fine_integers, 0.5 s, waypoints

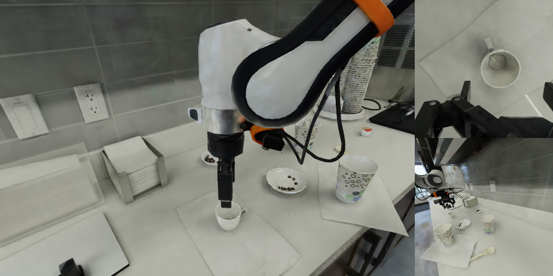R 490 263 110, -1 0 -100, -68 73 1, 88. Camera 221 532 456, 68 -56 -47, -66 -75 -5
48989,26257,10979,11434,-29171,-35,8778

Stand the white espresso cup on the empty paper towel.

49225,26300,11092,11416,-29181,11,8820
